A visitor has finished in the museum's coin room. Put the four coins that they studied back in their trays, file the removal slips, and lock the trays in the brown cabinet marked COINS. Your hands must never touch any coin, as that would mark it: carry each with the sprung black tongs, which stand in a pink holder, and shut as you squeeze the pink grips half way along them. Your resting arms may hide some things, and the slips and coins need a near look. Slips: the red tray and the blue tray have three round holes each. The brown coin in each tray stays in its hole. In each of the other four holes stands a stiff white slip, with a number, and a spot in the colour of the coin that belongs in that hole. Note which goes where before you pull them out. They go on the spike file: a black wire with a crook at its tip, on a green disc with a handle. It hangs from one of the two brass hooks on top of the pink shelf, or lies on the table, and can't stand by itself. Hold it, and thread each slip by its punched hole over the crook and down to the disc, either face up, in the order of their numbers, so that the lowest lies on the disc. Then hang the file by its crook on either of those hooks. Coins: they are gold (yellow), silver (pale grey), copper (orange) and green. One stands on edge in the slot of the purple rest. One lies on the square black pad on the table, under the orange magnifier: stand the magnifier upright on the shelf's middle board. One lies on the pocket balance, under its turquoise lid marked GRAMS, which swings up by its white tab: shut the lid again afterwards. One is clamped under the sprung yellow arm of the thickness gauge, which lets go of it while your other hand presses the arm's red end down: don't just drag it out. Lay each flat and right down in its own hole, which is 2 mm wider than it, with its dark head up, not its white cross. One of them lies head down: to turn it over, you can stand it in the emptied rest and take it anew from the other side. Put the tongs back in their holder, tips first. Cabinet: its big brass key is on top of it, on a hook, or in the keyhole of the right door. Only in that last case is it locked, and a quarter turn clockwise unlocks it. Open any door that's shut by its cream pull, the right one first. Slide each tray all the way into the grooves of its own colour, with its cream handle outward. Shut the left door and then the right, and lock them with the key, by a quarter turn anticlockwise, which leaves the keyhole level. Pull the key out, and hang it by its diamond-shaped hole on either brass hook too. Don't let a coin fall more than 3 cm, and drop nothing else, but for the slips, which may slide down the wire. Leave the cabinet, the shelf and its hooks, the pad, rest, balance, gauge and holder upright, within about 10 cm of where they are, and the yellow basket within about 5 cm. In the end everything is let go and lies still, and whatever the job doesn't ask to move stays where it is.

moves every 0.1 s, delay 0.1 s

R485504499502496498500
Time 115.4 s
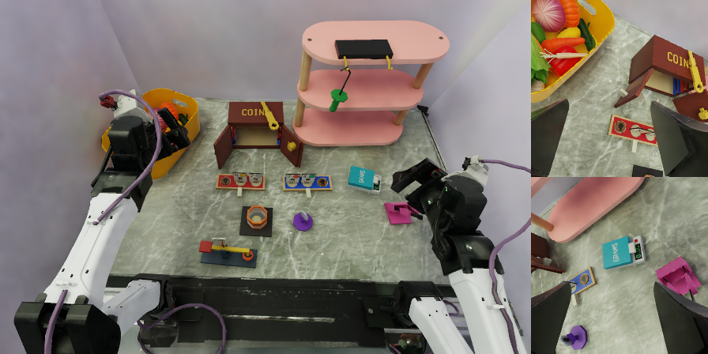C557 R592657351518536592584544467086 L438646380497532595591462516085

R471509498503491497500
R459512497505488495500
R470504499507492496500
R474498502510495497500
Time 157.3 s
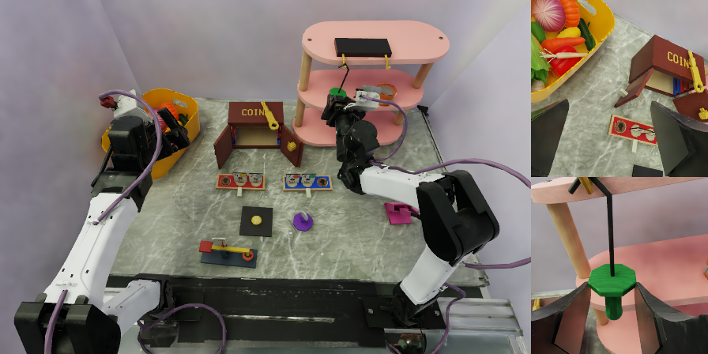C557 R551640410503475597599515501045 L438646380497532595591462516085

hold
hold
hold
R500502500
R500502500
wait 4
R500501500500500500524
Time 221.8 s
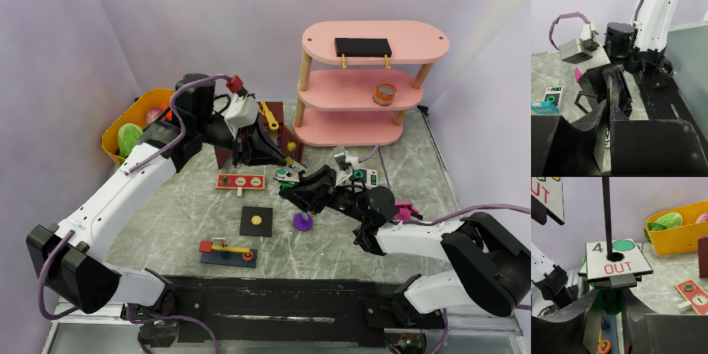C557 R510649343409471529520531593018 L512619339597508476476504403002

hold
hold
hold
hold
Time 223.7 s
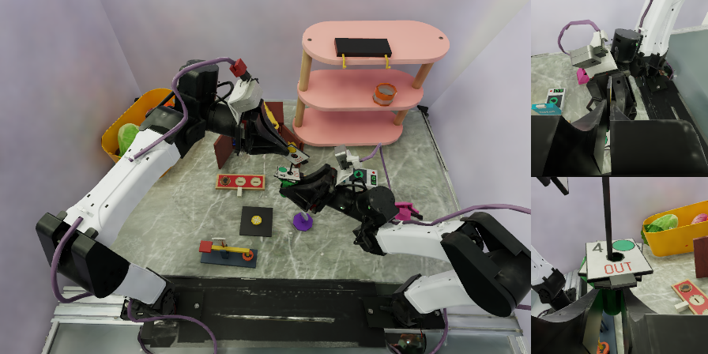C557 R510648344410471532522532592018 L513616343597508475475501403002

R499500497 L500501505
R499501497 L500501505
R499501497 L500501505
R499501497 L500501505
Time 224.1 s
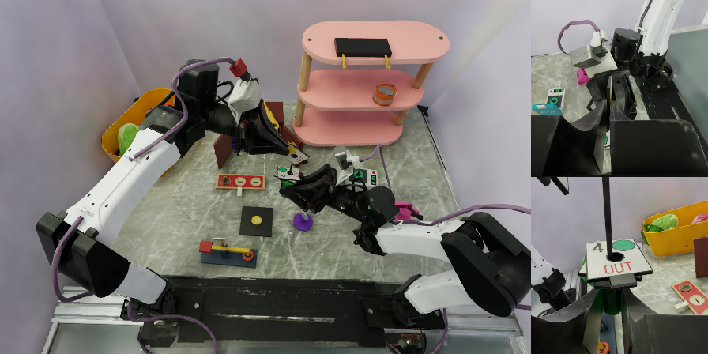C557 R510648344410471532522532592018 L513616343596508475475501403002

R499500497 L500500504
R499500497 L500500504
R499500497 L500500504
R499500497 L500500503
R499500497 L500500503
R499500497 L500500503
R499500497 L500500503
R499500497 L500500503
R499500498 L500500503
R499500498 L500500503
R499500498 L500500502
R499500498 L500500502
R499500498 L500500502
R500500498 L500500502
R499500498 L500500505
R499500498 L500499508501501500499
L501498510498500500499
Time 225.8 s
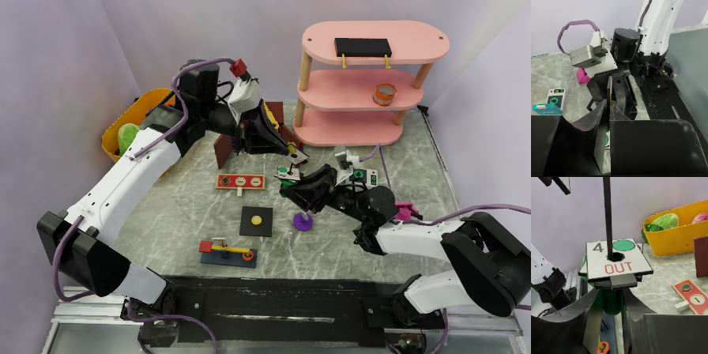C557 R510649344410471531522532592017 L513616344596509475475501403002

R500500498 L501496511495500501499
R499500497 L501496511493499501499
R498499496 L501495511490498502499
R498500495 L501496511489498502499
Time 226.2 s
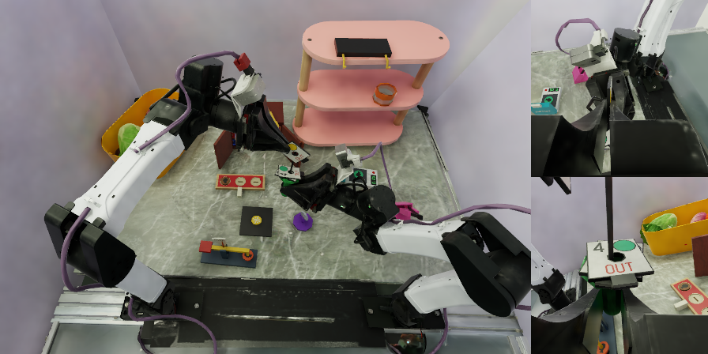C557 R511648344410471532522533592018 L514616346596508473473493404002

R498500495 L501496511488498502499
R498501495 L500498511488497502499
R498501495 L500500512487497503499
R498500495 L500502512486497503499
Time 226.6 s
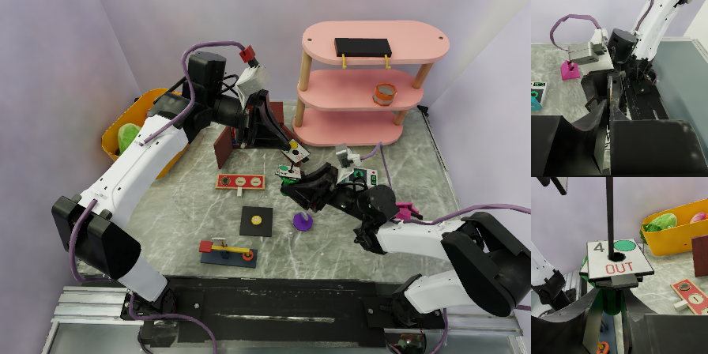C557 R511649345410471533522533592018 L514616347596508472474479406002

R498500494 L500503511485497503499
R498500494502498500490 L500505511484496503499
R498499494503498501490 L500506511484496504499
R498498494503498501490 L501506510484497504499
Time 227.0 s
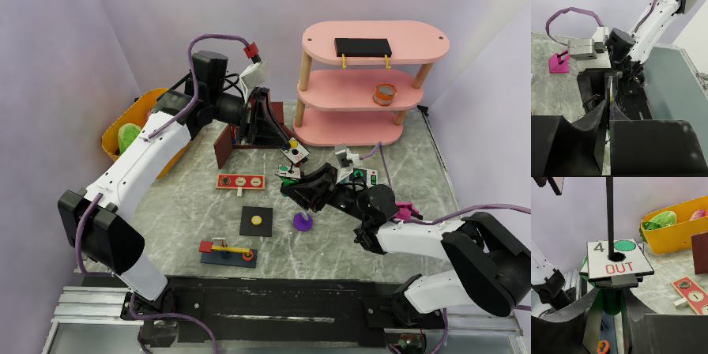C557 R511649345410472533523534591018 L514617348596508472477464410002

R498497494503498501490 L501507511483497504499
R498496493504498501490 L501506510483497504499
R499495493504498501490 L501506509482497504499
R501492499503502503490 L501505503484499503499
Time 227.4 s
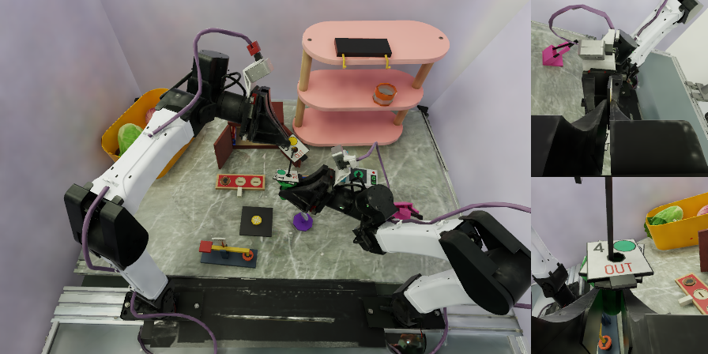C557 R510650343408473529519533592018 L514619352596508475482451415002

R502493501502503503490 L502503500489500502499
R502493502502503503490 L501502499493500501499
R502495502502503502490 L501501499495501501499
R502495503501503502490 L501501499496501500499
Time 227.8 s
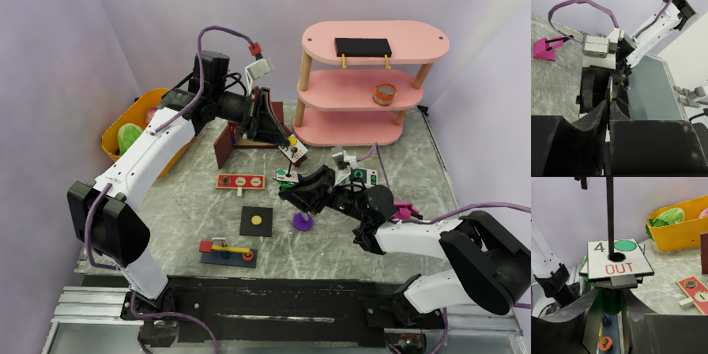C557 R510650343408473528519532593018 L514620352596508475483445418002

R502496503501503502490 L501501499497501500499
R502496502
R502498502
R502499502 L501501499
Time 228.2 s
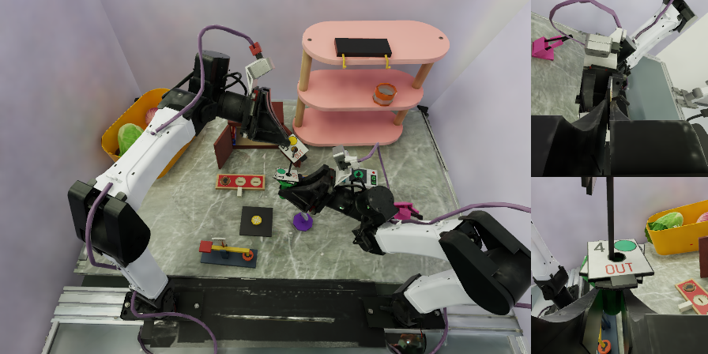C557 R510649343409471529520531593018 L514620352596508475484444419002

R502501502 L501501498
R502501501 L500501498
R501502501 L500501497
R501502501 L500501497
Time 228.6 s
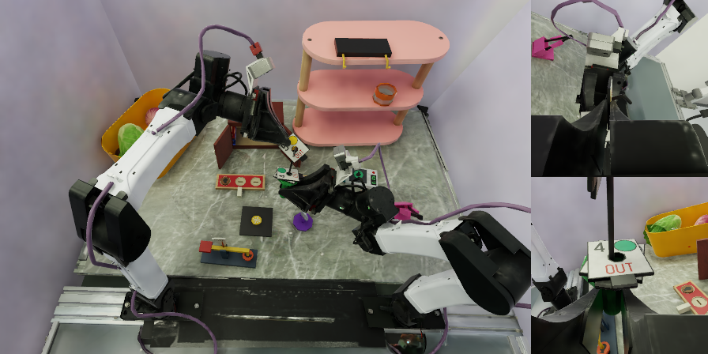C557 R510648343409470530520531593018 L515620352596508475484443419002

R501502501 L500501498
R501502501 L500501498
R500502501 L500501498
R500502501 L500501498
R500502502 L500501498
R500502501 L500501498499500500517
R500501501 L500501498499500500517
L499500498499500500515
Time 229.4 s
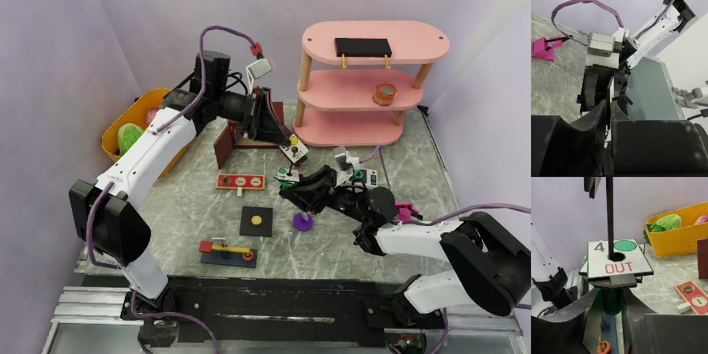C557 R510649341408471526518529594017 L515620354597509477485446417017

R502499508498503500490 L499499492496503501500
R502500511497504500490 L499499490495503501500
R502500511497504500490 L499499490495503501500
R501500509497504500490 L500497491497503500500
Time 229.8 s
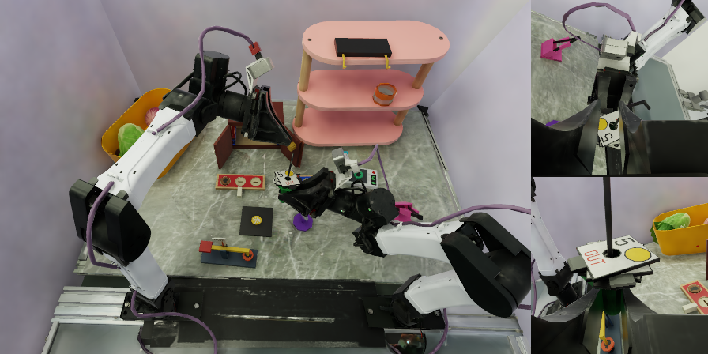C557 R509648340408471525516529594017 L515621354597509478487445418018

R501500509497504500490 L486493498498503500500
R501500509497503500490 L473489505
R501500507 L477503512504503504500
R500499504 L487524514506502509500
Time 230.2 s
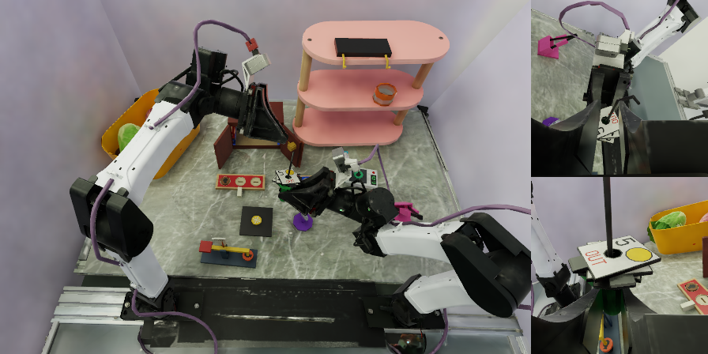C557 R510649342408472528519531593017 L510617358597510478487447416018

R499498502 L500544509506503513500
R499498501 L507554506506503516505
R499497500 L509552508510502516505
R499498500 L510548512514502516500
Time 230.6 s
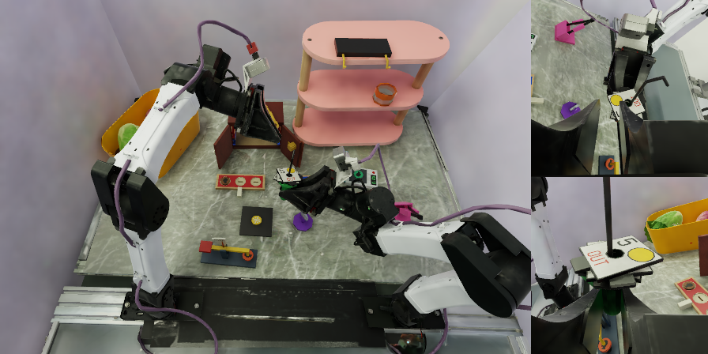C557 R510649342409471529520531593017 L510631362595523476491448415023

L510547516515502516500
L510548519515501516500
L511550521515501517500
L511549522515500517505
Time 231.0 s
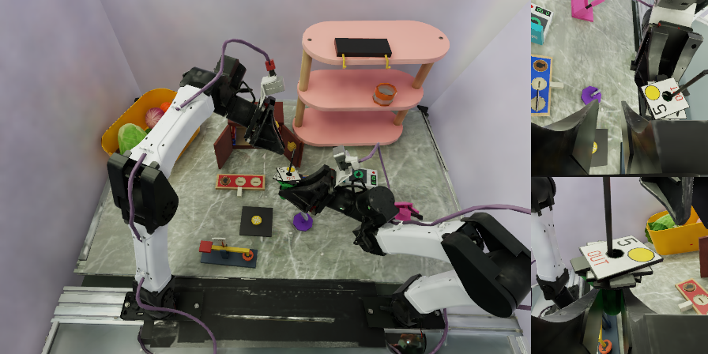C557 R510649342409471529520531593017 L513644365590539478496457410023

L512549523516501516505
L512550525517501516500
L512553526516500516500
L512554527516500516500
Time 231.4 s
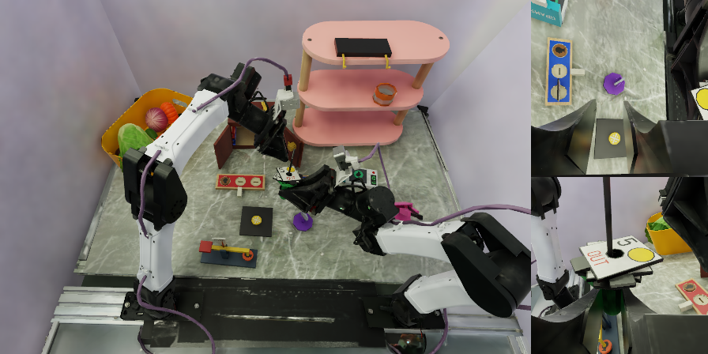C557 R510649342409471529520531593017 L517657370583553482500469405027

L512555527516500516500
L512554527516500516506
L511553526516500516506
L510548525515500515500
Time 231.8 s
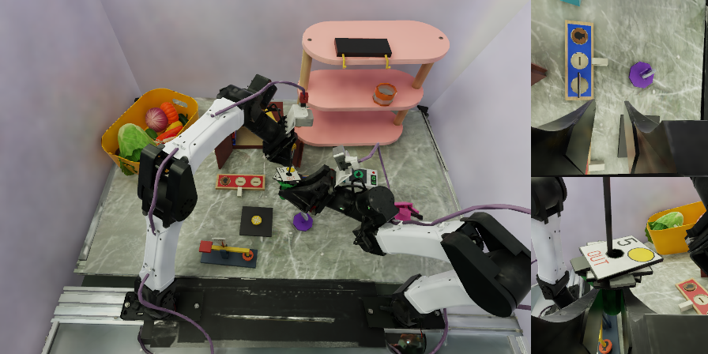C557 R510649342409471529519532593017 L521671375574567489502481402033

L508539522513500512500
L506533519511500509500
L504528516509500507500
L504525514508500506500
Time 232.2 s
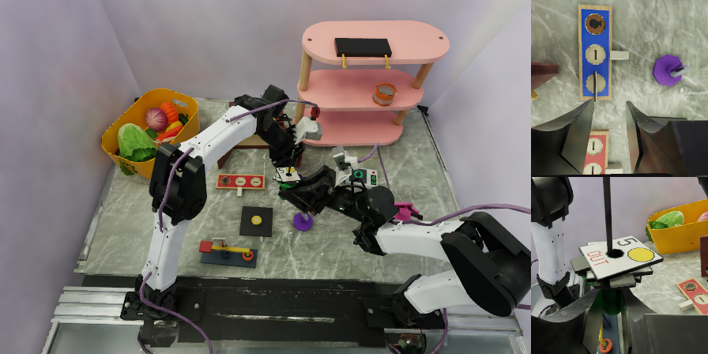C557 R510649342408472529519531593017 L522681379567574495503490401033

L505523511507500505500
L505522509505500504500
L505520507505501504500
L504518507505501503500
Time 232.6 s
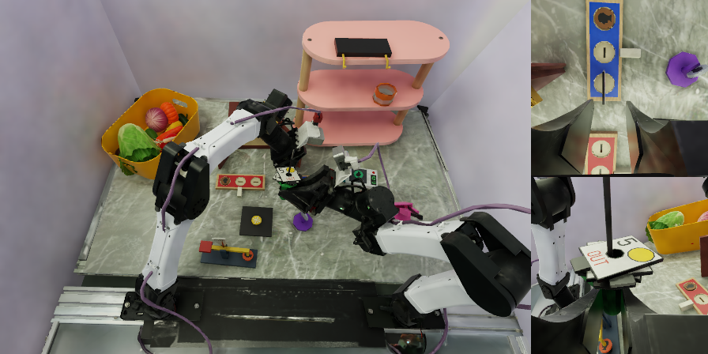C557 R510649342408471529519531593017 L523685381564577497504493400033

L504518506505501503500
L504518506504500503500
L505515505504500503500
L504513505503500502500
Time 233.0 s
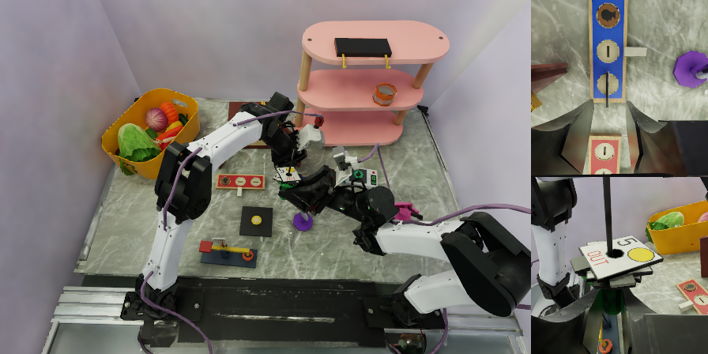C557 R510649342409471528519531593017 L523688382563578499504496400033

L504510503
L503509503
L503509503
L503509502
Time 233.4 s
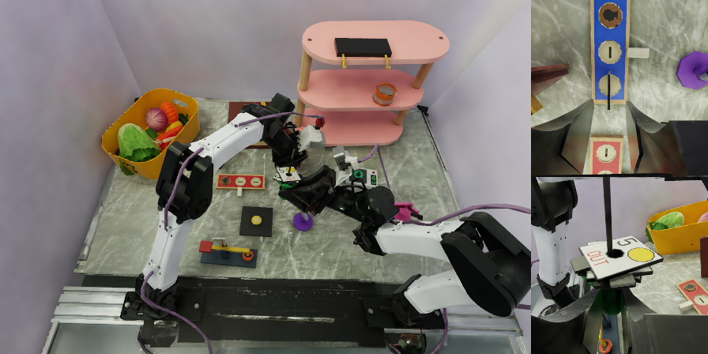C557 R510649342409471528519531593017 L523688382562578500504497400033

L502508502
L502506501
L501502501
hold
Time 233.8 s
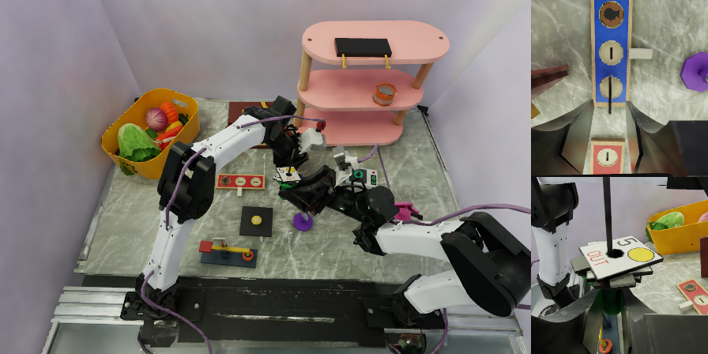C557 R510649342409471528519531593017 L524691383562579500504498400033

hold
hold
hold
L501509499500500500492
L503519499500500500492
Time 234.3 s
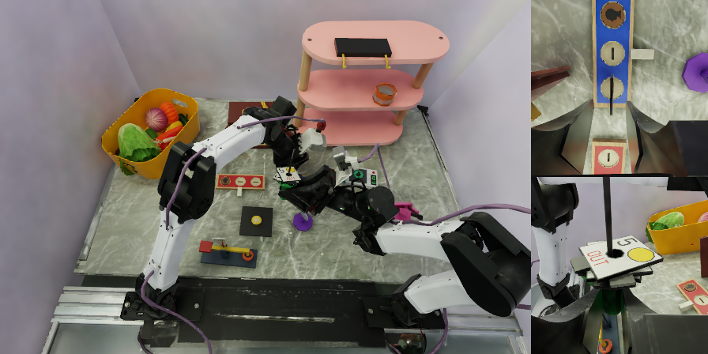C557 R510649342409471528519531593017 L524691383562579501503498400031

L504520499500500500491
L505515501
L505508503501500499495
L504506503
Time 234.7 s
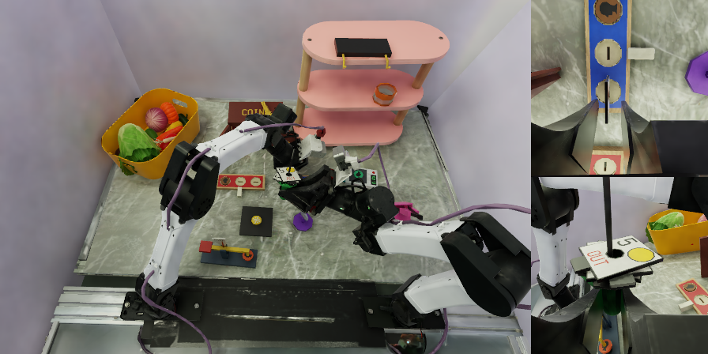C557 R510649342409471528519531593017 L525697382561579500503498400022

L502504502500499499495
L501504501
L501503500
hold
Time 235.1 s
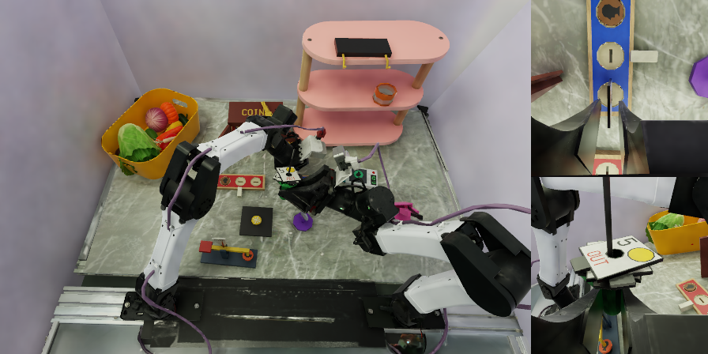C557 R510649342409471528519531593017 L525697382562579501503499400018

hold
hold
L500502499499499500483
L500501499499500500483
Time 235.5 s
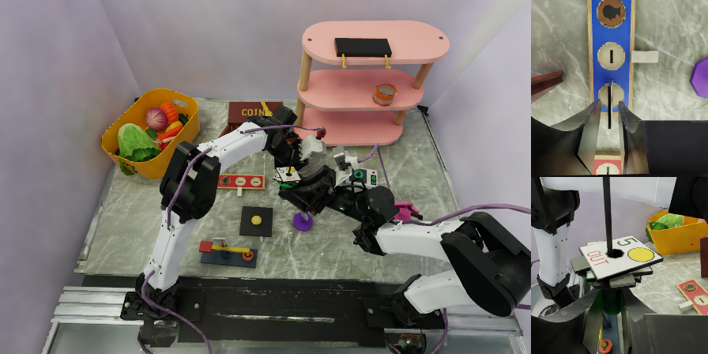C557 R510649342409471528519531593017 L525697383562579501503499400010

L500501499500500500491
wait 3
L500497500
L500493500
L500488499
L500483499
L500474499
L500466499
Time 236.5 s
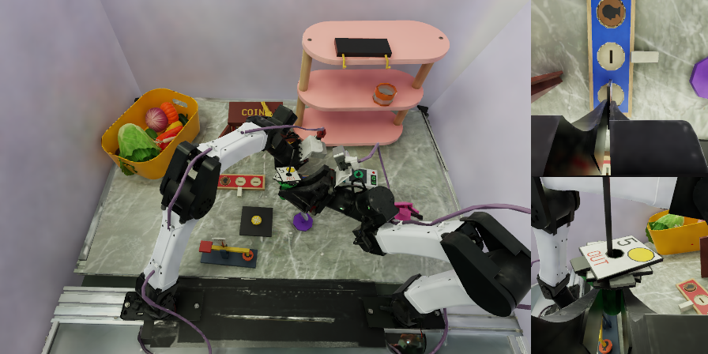C557 R510649342409471528519531593017 L525697382561579500503498400002

L498445497500499499499
L495429494500499498499
L488418484500499495499
L481413475500498493499
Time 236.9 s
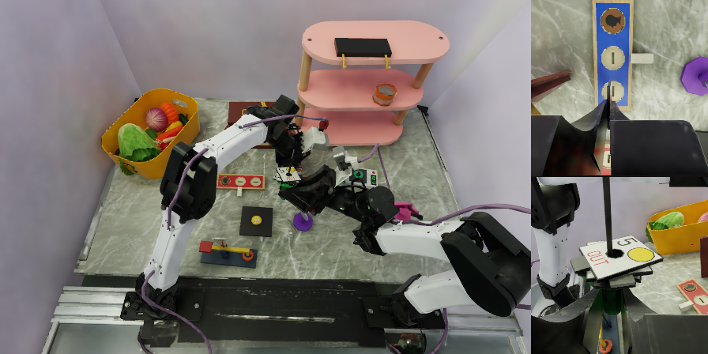C557 R510649342409471528519531593017 L526686383562578501503499400002

L481429475500499493499
L481424473500499490499
L478425472500498489499
L475424468498498488499
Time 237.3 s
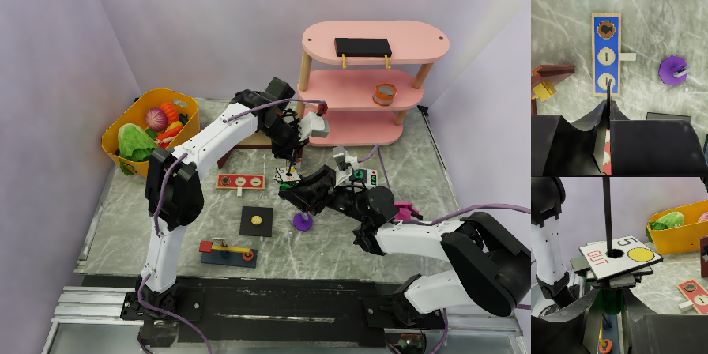C557 R510649342409471528519531593017 L522668377567574503504500400002

L473418464498498487499
L480434470498499489499
L482433468498500487499
L484429468499500485499
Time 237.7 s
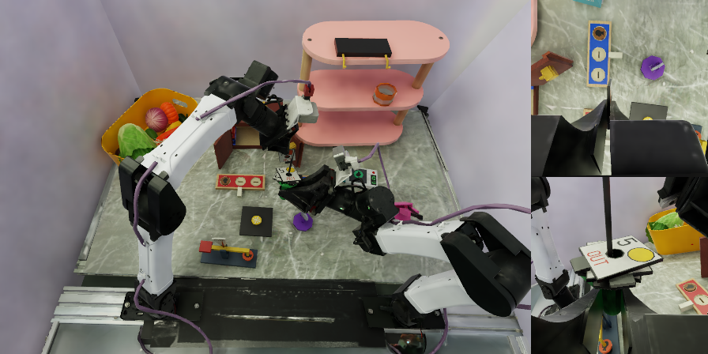C557 R510649342409471528519531593017 L516651371573569504507498400002

L482419465500500482499
L485427470502500484499
L485420467503501481499
L486421463502502480499
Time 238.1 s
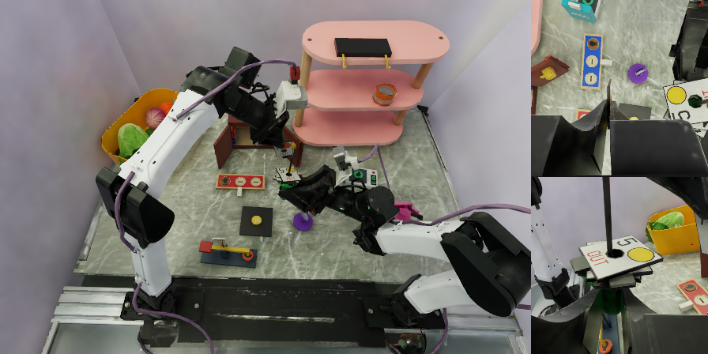C557 R510649342409471528519531593017 L512636365580559504508497400002

L484417459500503477499
L486432466501503481499
L486429459501505479499
L486428454502506477499
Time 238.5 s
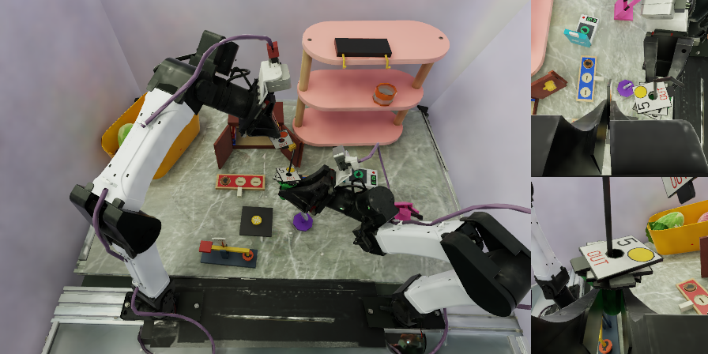C557 R510649342409471528519531593017 L509620359589546504507494400002

L485429447502509474499
L488442456504508478499
L488447452505510477499
L493461454505513477499
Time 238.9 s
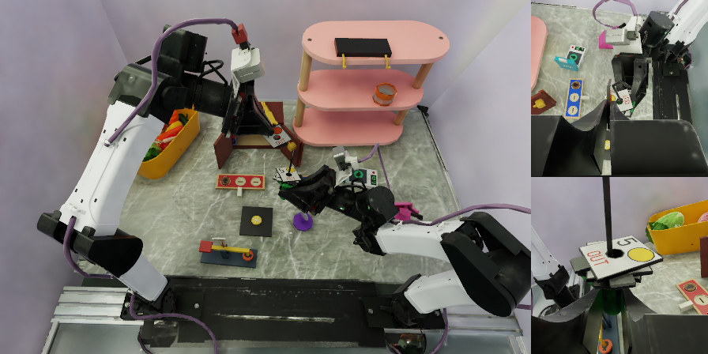C557 R510649342409471528519531593017 L505605347596527499501493400002

L494475454504515475499
L500491463507515478499
L507501473510514481499
L511507484512513484499
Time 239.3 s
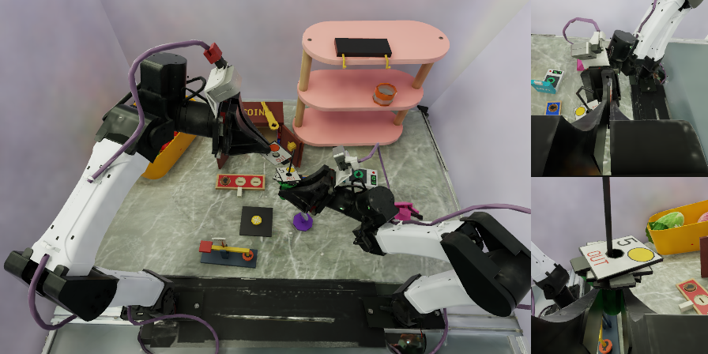C557 R510649342409471528519531593017 L504608336599509489489490401002

L513514495511510487499
L513514498511508490499
L510507499511506491499
L508501498511505492499
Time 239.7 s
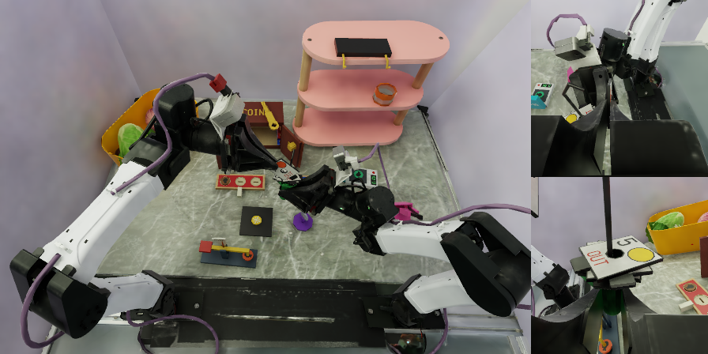C557 R510649342409471528519531593017 L508618336598502481481494402002

L506499499509504494499
L504496504507503496499
L503494508505501497499
L502494510504501498499
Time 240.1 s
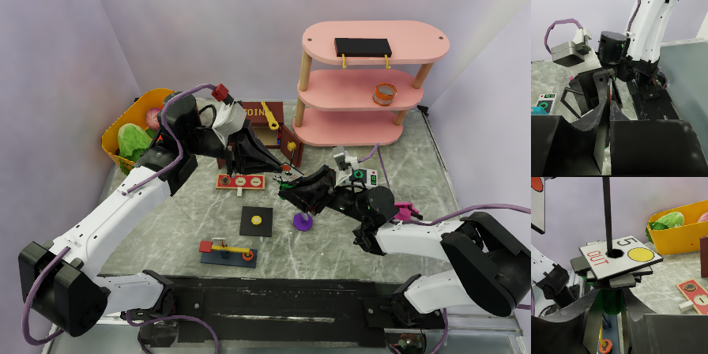C557 R510649342409471528519531593017 L510620336597498477477500403002

L501493510503500499499
L500492510503500499499
L500489510504499498499
L500486510504499498499
